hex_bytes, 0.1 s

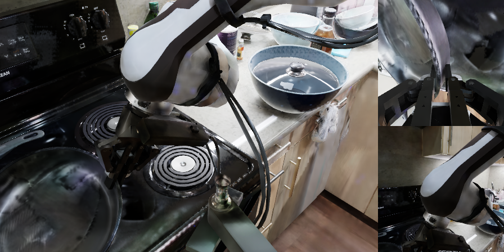R -142 506 459, -41 87 -27, 70 50 52, 14. Camera 667, 0 63 78, 100 0 0

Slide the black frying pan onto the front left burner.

80D76C8628007BF799FFF
